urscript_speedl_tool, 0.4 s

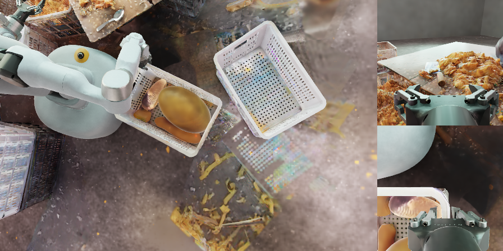R -403 1191 377, -12 99 -3, 47 8 88, 31. L -951 999 727, 39 28 88, 92 0 -40, 102. Camera 1438, -14 99 3, 99 14 0

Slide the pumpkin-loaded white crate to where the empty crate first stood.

speedl(in_tool([0.003, -0.012, 0.000, -0.04, 0.00, -0.05]), a=5) # right
rq_move(179) # right
speedl(in_tool([0.000, 0.000, 0.000, 0.00, 0.00, 0.00]), a=5) # left
rq_move(0) # left
